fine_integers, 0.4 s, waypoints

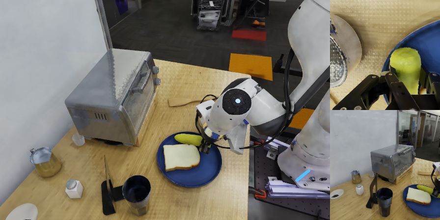R 364 37 27, 16 -33 -93, 5 94 -33, 38. Camera 365 550 653, 22 -70 -68, -95 -30 0
36432,3668,2678,291,29303,-4996,3758

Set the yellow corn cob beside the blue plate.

36337,4106,4904,284,29302,-4996,8
